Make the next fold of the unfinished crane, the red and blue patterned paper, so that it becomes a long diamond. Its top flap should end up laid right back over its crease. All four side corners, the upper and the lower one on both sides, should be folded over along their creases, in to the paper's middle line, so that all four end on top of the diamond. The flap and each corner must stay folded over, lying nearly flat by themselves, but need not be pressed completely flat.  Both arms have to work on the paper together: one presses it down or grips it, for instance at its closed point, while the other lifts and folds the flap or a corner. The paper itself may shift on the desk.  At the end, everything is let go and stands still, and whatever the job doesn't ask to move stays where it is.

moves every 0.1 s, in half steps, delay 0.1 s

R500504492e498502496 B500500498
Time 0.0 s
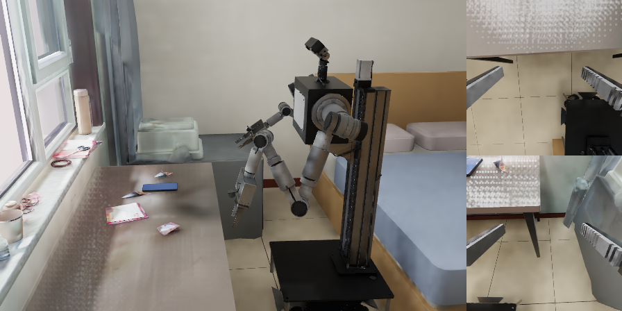C520 R501691811419559497495499600093e626675831 L494695608470595496497503600092e553678604 E500547

R501518466494496496500e493512484
R503534432492490490500e481522471
R504542400490484488500e472530459
R507544370490476488500e466534451
R514542344490470488500e460534442
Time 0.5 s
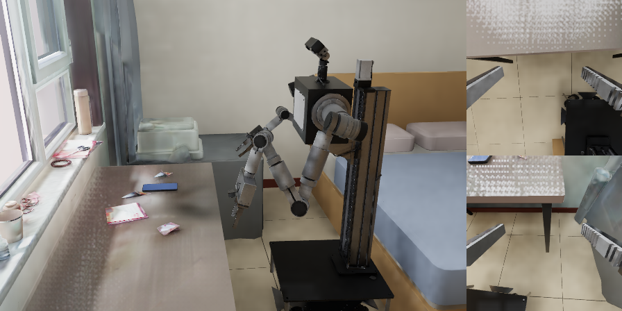C520 R502698794425564486484503599093e622679826 L494695608470595496497503600092e553678604 E500547

R519530327492466488500e451536436
R525516317496462492500e443534434
R533504317498458496500e443528436
R539494325502456498500e440522438
R542486344506458500500e440518440
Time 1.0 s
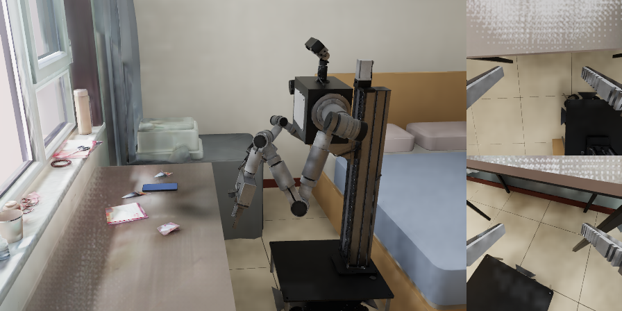C520 R511705743442570459447506585093e607688809 L494695608470595496497503600092e553678604 E500547

R543482366506462504500e448512448
R540482396506468506500e462506460
R531486425506476504500e469504469
R518490455502486502500e481502479
R507494480e494500494
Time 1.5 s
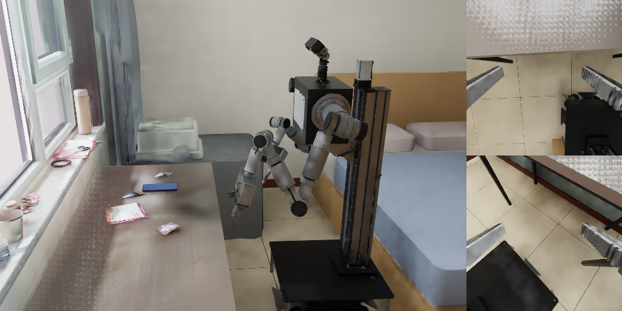C520 R520702720451571449427499568093e597690799 L494695608470595496497503600092e553678604 E500547

R502496492
R502498496
R502498496
R500498496
R500496496
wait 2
L498500504500504500500e498500502
L491504518500512498500e496498504
L483508535502524496500e490496508
L476512551502536496500e488494512
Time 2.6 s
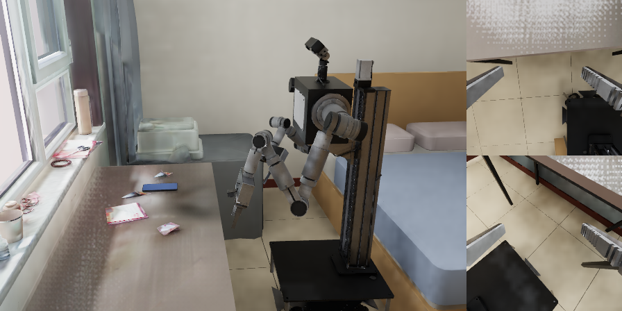C520 R520702718452571449426498567093e596690798 L492696610471596499503503600092e552678605 E500547

L473514567504544496500e483494515
L473516583506552496500e479492519
L472518595506560496500e477490521
L474516607508564496500e473486523
L479514615512568498500e471484525
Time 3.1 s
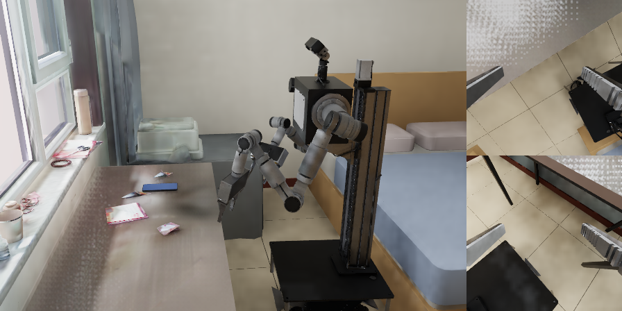C520 R520702718452571449426499567093e596690798 L485700632478596516551497586092e547676609 E500547

L485512619514570501500e473484525
L493508624516568501500e473482527
L499504624520568503500e473480527
L505500622522566505500e475480527
L511496617522560507500e475480527
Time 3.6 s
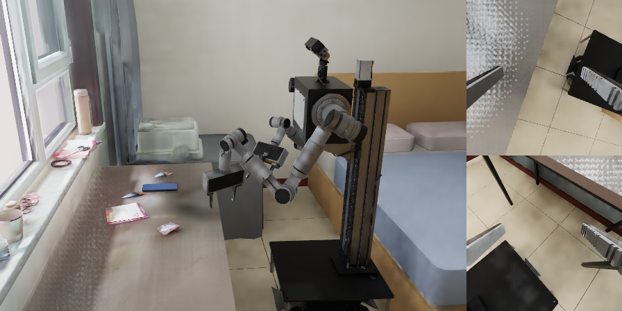C520 R520702718452571449426499567093e596690798 L483703666496592540593489535092e540671616 E500547

L516492609522556507500e477480525
L518490601524550505500e477478525
L518488591522544505500e479480523
L517488577520538507500e483482521
L515486565518530507500e487486517
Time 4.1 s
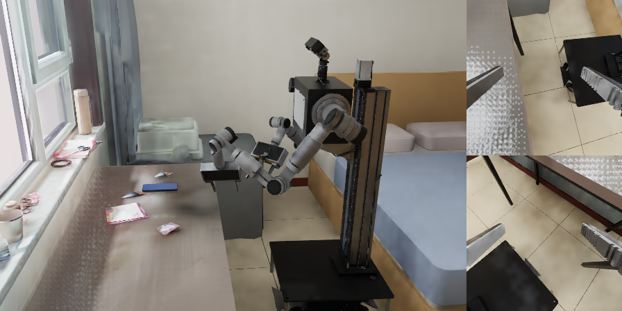C520 R520702718452571449426499567093e596690798 L488701695516581557598495481092e534666623 E500547

L512488551516524505500e489488514
L509492536512516502500e492490510
L505496520506508502500e496494504
L502498506e498498502
hold
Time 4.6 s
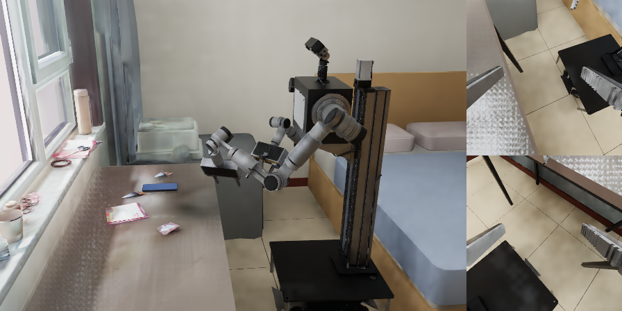C520 R520702718452571449426499567093e596690798 L490699704521576561595500468092e531664626 E500547

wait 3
B504504500
B507507500
B510511500
B512513500
B513514500
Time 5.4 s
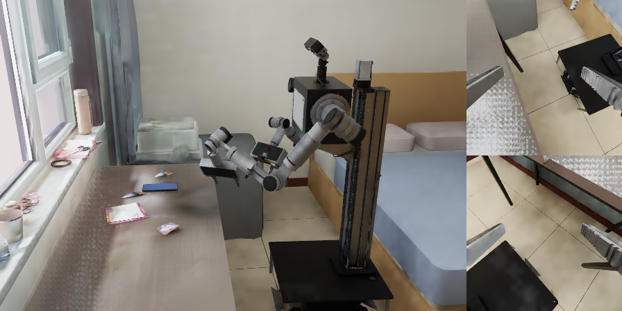C520 R519702717452571449426499567093e595690797 L489699702521576562595500467092e530664624 E500547

B513514500
B513514500
B513514500
B513513500
B513513500
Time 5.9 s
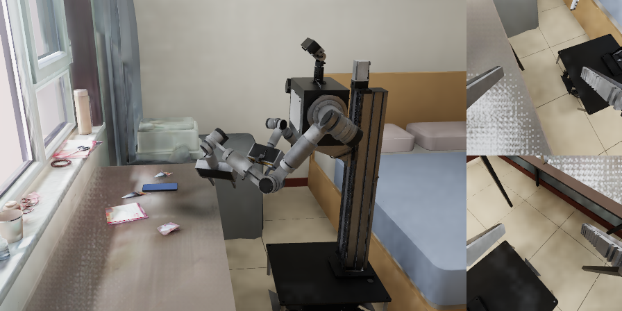C520 R515702712452571449426499567093e591690792 L485699697521576562595500467092e526664619 E500547

B513513500
B513514500
B513514500
B513514500
B513514500
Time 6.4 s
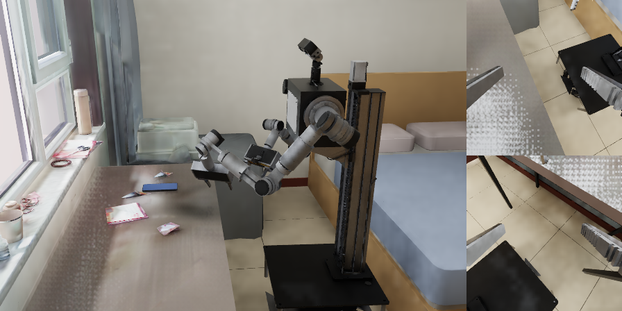C520 R510702707452571449426499567093e586690787 L480699692521576562595500467092e522664614 E500547

B513513500
B513513500
B513513500
B513514500
B513514500
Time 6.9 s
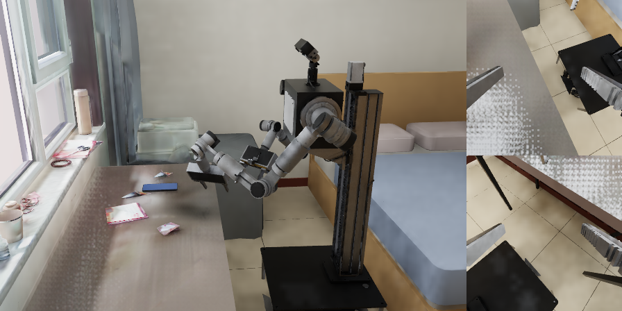C520 R507702703452571449426499567093e583690783 L477699688521576562595500467092e518664610 E500547

B513514500
B513514500
B512513500
B512513500
B512513500
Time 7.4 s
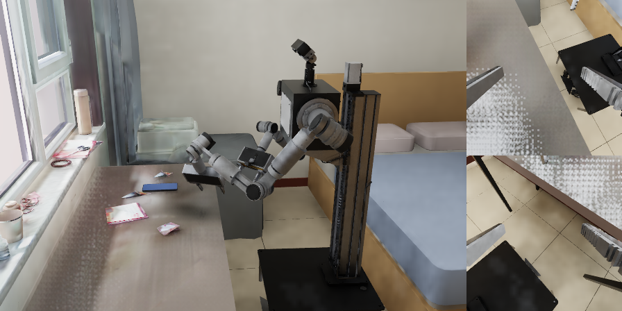C520 R503702698452571449426499567093e579690778 L473699684521576562595500467092e514664606 E500547

B513514500
B513514500
B513514500
B513514500
B513513500
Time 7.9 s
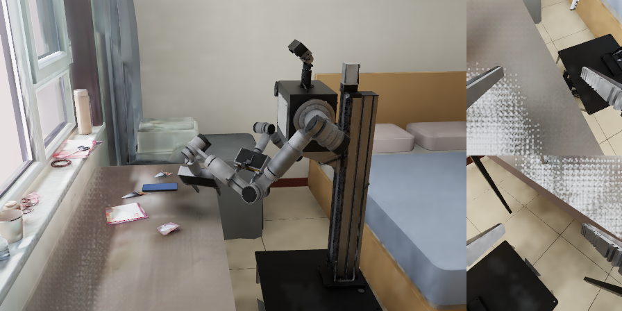C520 R499702694452571449426499567093e575690774 L469699679521576562595500467092e510664601 E500547

B513513500
B513513500
B513514500
B513514500
B513514500
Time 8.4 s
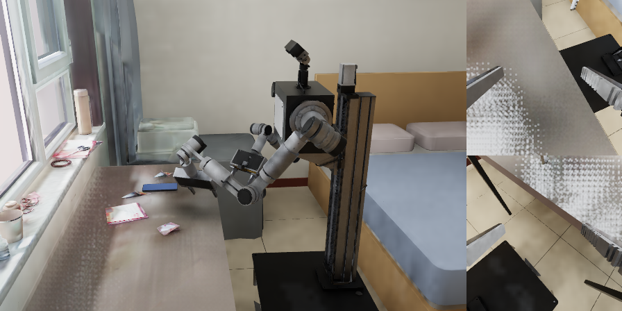C520 R495702689452571449426499567093e571690769 L465699675521576562595500467092e506664597 E500547

B513514500
B513514500
B513514500
B513513500
B513513500
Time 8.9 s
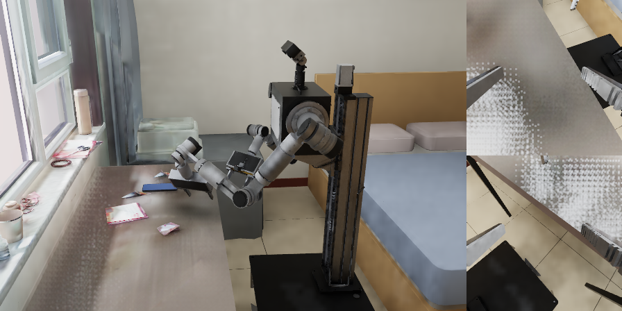C520 R491702685452571449426499567093e567690764 L461699670521576562595500467092e502664592 E500547

B513513500
B512514500
B513514500
B513514500
B513514500
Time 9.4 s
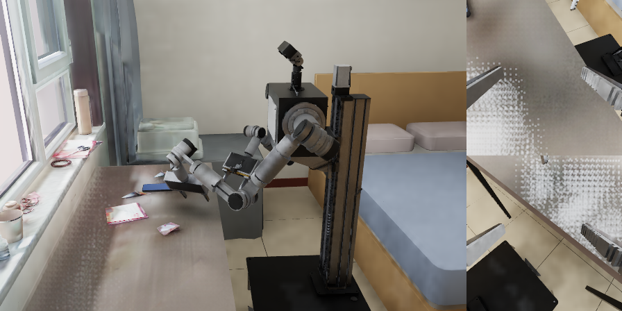C520 R486702680452571449426499567093e562690759 L456699665521576562595500467092e498664587 E500547

B513514500
B513513500
B513513500
B513513500
B513514500
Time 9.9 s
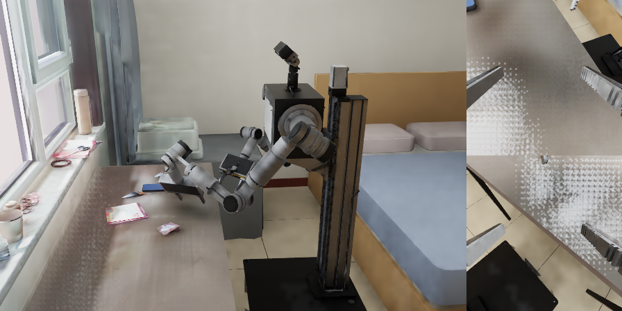C520 R483702675452571449426499567093e559690755 L453699661521576562595500467092e494664583 E500547

B512514500
B512514500
B513514500
B513513500
B513513500
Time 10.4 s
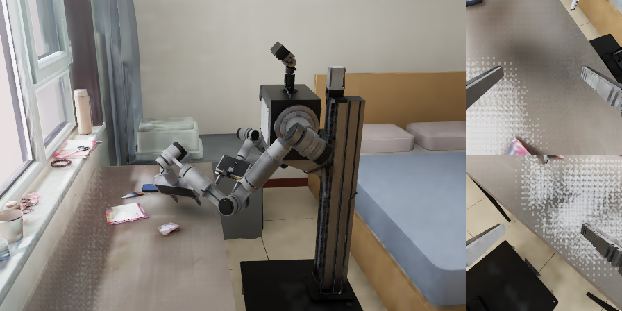C520 R479702671452571449426499567093e555690751 L449699656521576562595500467092e490664578 E500547

B513513500
B513514500
B513514500
B513514500
B513514500
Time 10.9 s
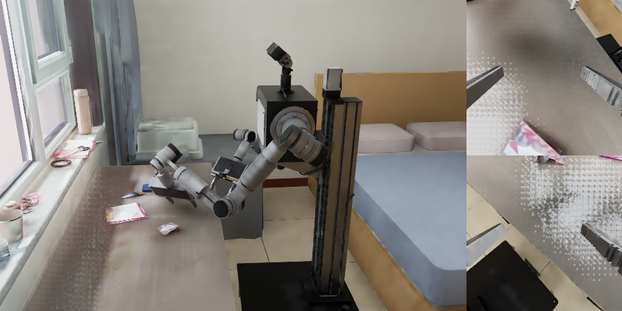C520 R475702666452571449426499567093e551690746 L445699652521576562595500467092e486664573 E500547

B513514500
B513514500
B513513500
B513513500
B513513500
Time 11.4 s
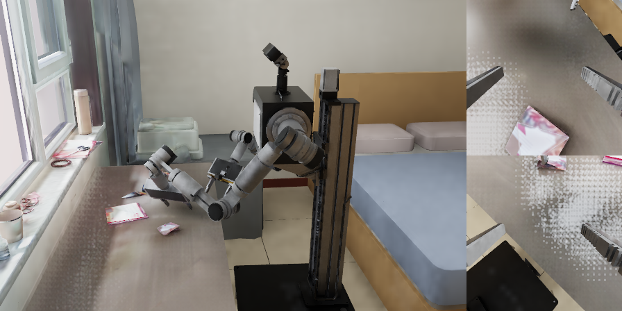C520 R470702661452571449426499567093e546690741 L440699646521576562595500467092e482664568 E500547

B513514500
B513514500
B513514500
B513514500
B512513500
